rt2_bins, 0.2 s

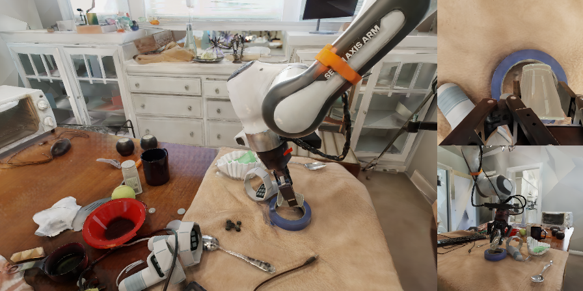R 473 37 76, -38 -15 -91, -44 90 4, 46. Camera 384 532 507, 45 -73 -51, -85 -52 -1

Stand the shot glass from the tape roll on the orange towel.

0 121 126 129 147 111 139 237
